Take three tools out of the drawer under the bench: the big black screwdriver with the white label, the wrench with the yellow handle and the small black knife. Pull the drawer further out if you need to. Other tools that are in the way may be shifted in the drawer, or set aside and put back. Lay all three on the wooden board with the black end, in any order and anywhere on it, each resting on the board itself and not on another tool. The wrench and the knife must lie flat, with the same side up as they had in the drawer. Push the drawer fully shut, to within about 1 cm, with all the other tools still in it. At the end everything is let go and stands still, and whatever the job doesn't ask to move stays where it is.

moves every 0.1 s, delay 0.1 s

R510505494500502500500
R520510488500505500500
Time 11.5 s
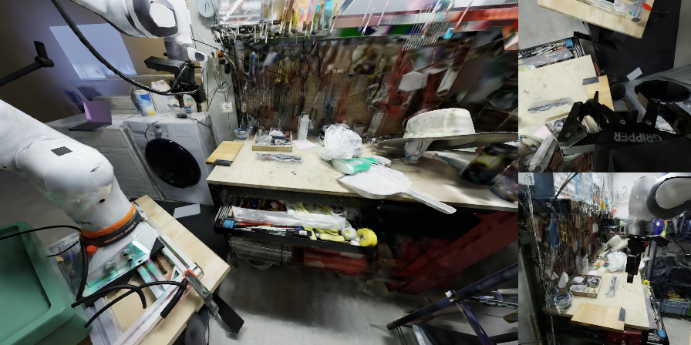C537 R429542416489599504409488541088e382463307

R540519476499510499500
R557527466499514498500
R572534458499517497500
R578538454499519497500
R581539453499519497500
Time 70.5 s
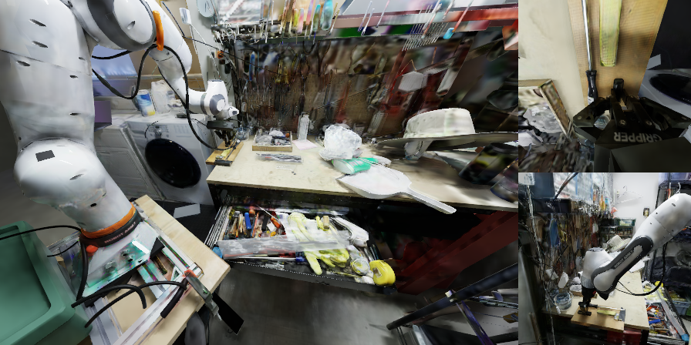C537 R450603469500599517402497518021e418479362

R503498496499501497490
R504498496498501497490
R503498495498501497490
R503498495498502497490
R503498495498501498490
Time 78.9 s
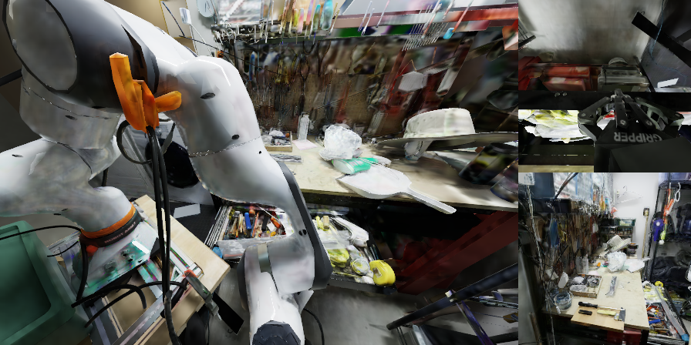C537 R512657298509587549401500517002e461502314

R500498501
R500498501
R500498501
R499498501
R499498501
R499498501
R499498501
R501498508
R502498516
R503498524
R503498528
R505498539e496492511
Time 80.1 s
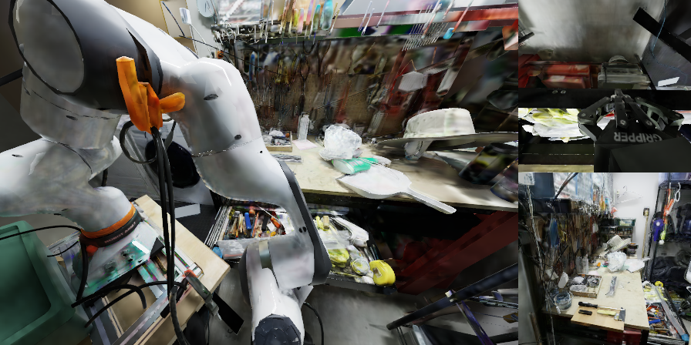C537 R513657304509585551401500517002e461502315

R505497547e495490514
R506495564
R507493579
R508492588
R508492592
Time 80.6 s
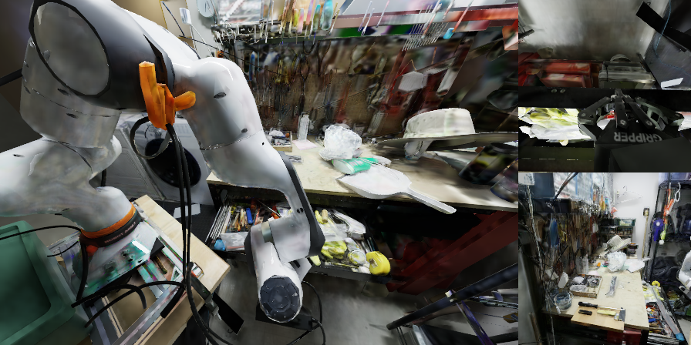C537 R517658317510587548401502517002e461501320

R508492591
R508493587
R507493582
R508494578e496499525
R508494574e496501524
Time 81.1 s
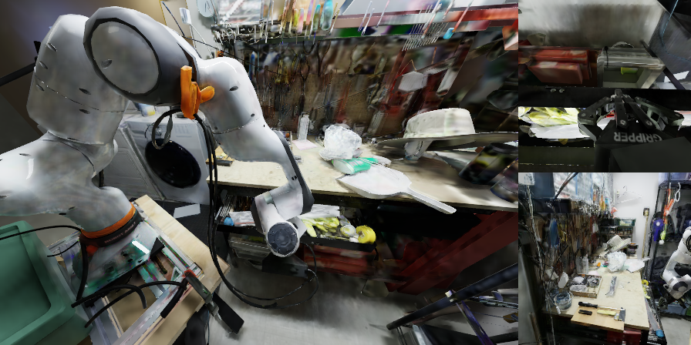C537 R521657345509587549401501517002e460501330

R509495572
R508496562
R507498554
R506500543
R506502534
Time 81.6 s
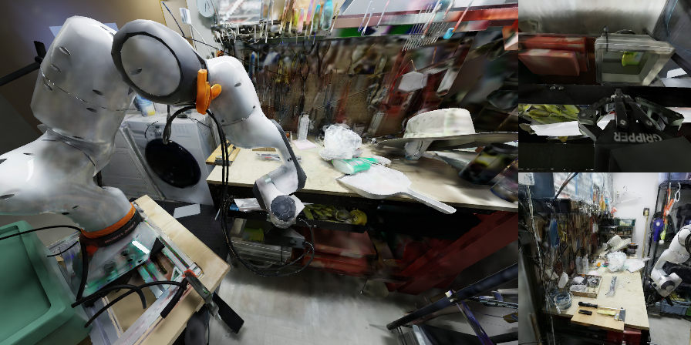C537 R523655364509586550401501516002e459501336

R505503527
R505504522
R504504518
R504504515
R503504514
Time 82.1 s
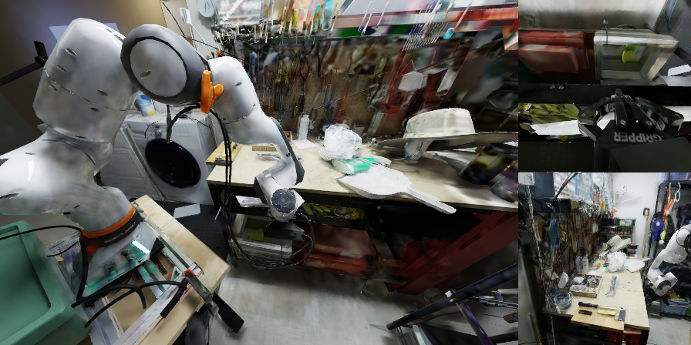C537 R524655368509586550401500516002e459502338

R503504514
R503504514
R503504514
R503504513
R503504512
R502503510
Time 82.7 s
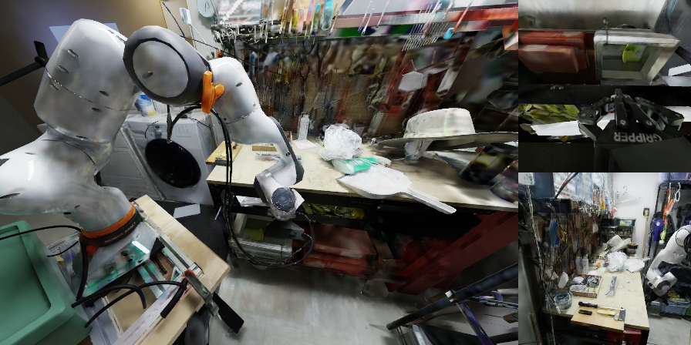C537 R524656370509587549401500517002e459502339

R501503507
R500501505
R500500505
R500499505
R500499505
R500499505
R500499505
R500499505
R500499505
R500499505
R500499505
R500498494500500501498
R499497483499500501498
R500492462496500501498
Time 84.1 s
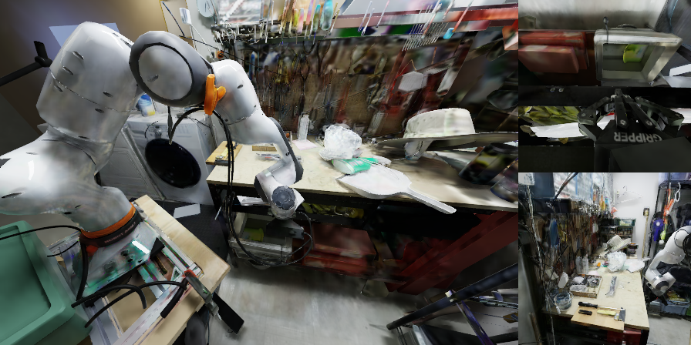C537 R525656370509587549402500518002e459503339

R500488441494499501498
R505474422491499502536
R508460414490499503536
R509448423491499504540
R508443434492499504540
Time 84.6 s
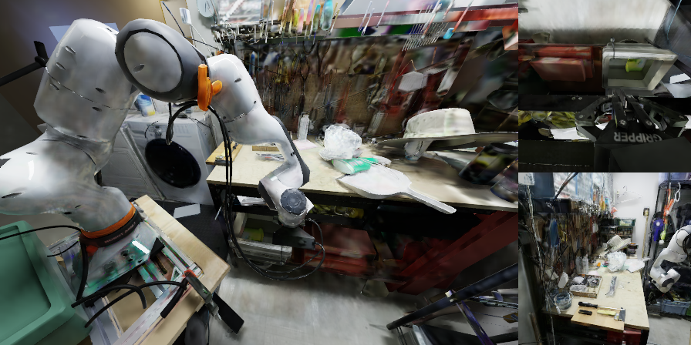C537 R533650350510591540402502518022e458500337

R501450450494499504540
R495460461494499504540
R487476473496499504540
R481488479497499505539
R478495482498499505530
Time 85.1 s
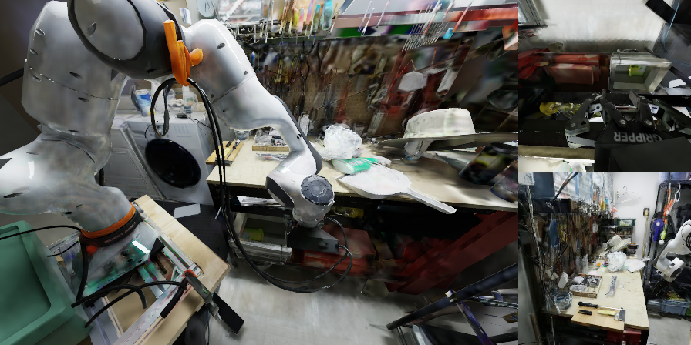C537 R539637341510593536402503518067e454494335

R478496481498499505521
R479496480498499504512
R480495479498499504500
R483495483499499503500
R488494490
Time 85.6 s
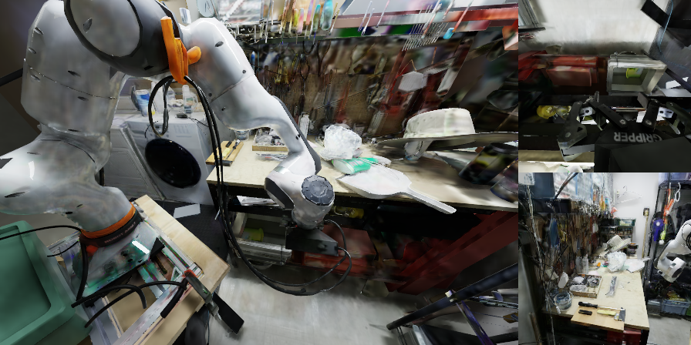C537 R535638337506594534402500517088e453493335

R493494497
R497496500
R500499501
R502501501
R502503501
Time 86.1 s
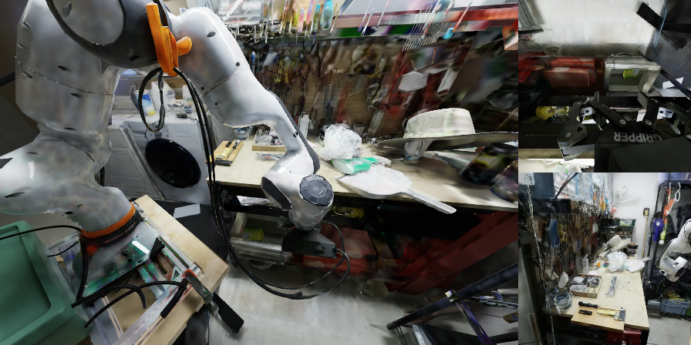C537 R533636336506594534401500517088e451490334

R502503501
R502503501
R502503500
R502503499
R503503499
R503502499
R503502499
R503502499
R503502499
R503502500
R503501500
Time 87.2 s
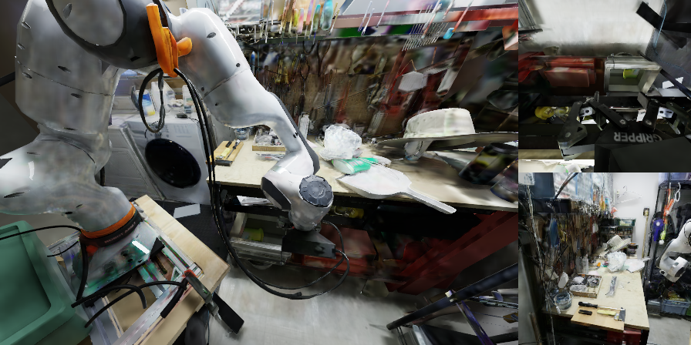C537 R533636337505594534401499517088e452491334

R503501500
R502500500
hold
hold
hold
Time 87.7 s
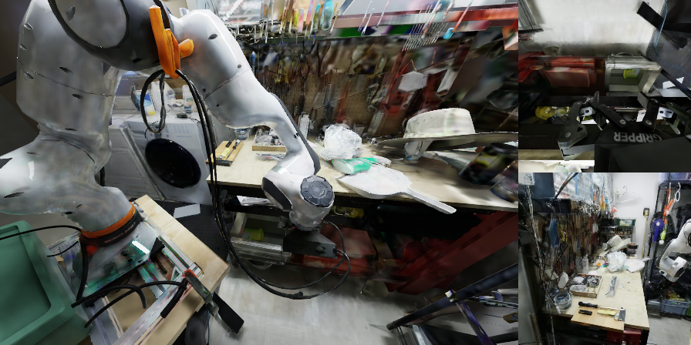C537 R534636337505594534401500517088e452491334

hold
hold
hold
hold
hold
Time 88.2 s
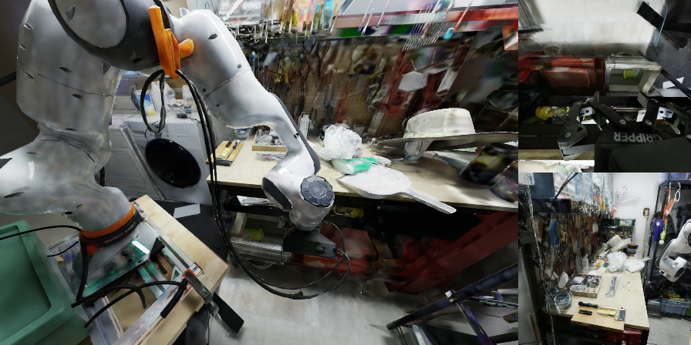C537 R534636337505594534401500517088e452491334

hold
hold
hold
hold
hold
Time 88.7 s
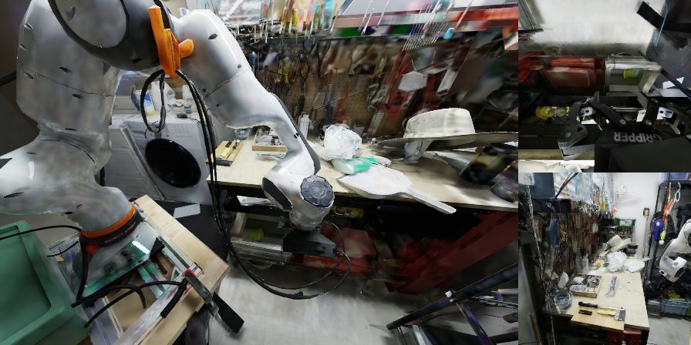C537 R534636337505594534401500517088e452491334

done
